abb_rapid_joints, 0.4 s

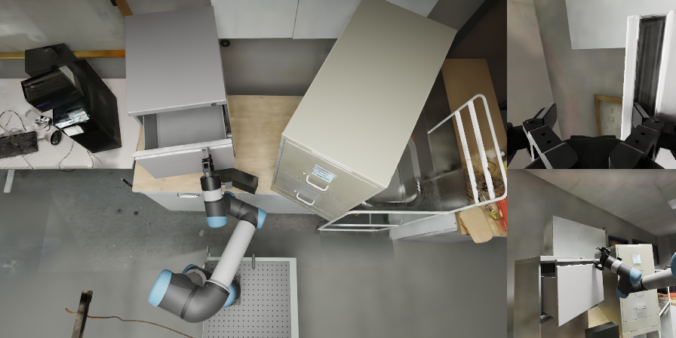R joints -204 -93 113 -233 -62 107, 535 35 676, 87 13 48, 48 7 -88, 85. Camera 120 -141 1720, 30 0 -95, 0 -100 0
MoveAbsJ [-204.1,-93.1,112.7,-232.8,-61.8,107.1], vmax, fine, tool0;
g_MoveTo 84.8;

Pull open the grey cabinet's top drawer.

MoveAbsJ [-208.2,-98.5,117.0,-233.9,-58.8,109.9], vmax, fine, tool0;
g_MoveTo 85.0;
